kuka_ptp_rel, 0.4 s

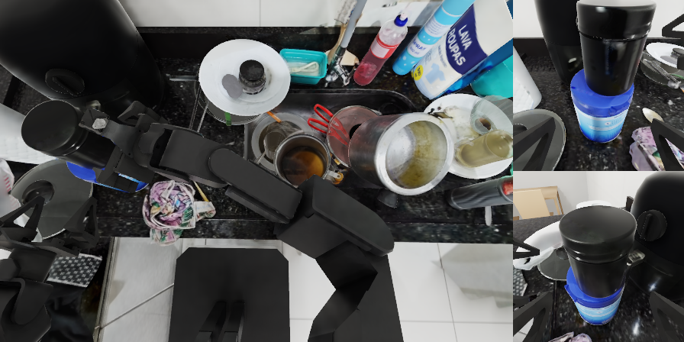R joints -49 16 58 -97 -56 12 39, 433 122 244, 24 91 -34, 97 -26 -1, 99. L joints -9 -33 -25 140 6 40 -51, 331 224 201, 94 -1 -34, -1 -100 0, 99. Camera 283 -146 624, 26 2 -97, 1 -100 -1

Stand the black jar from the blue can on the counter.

R: PTP_REL {A1 -0.68, A2 -4.01, A3 1.31, A4 3.76, A5 1.65, A6 -0.35, A7 -1.24}
R: GRIP(100.0)
